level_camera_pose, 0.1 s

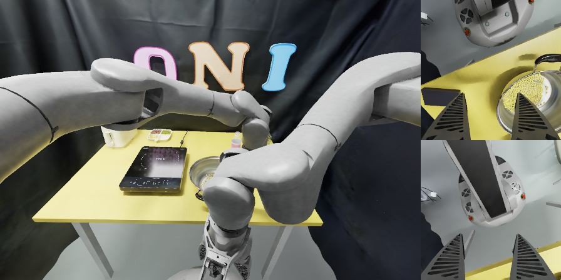R 55 506 217, 4 99 12, -93 0 37, 107. L 166 509 497, 10 96 25, -93 0 37, 107. Base. Camera 654, 2 51 86, 100 -4 0
R514627304504599512407500537107 L542627374510596525407500537107 B500500500

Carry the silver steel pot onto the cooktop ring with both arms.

R514627304504599512407500537108 L542627374510596526407499538108 B510502500
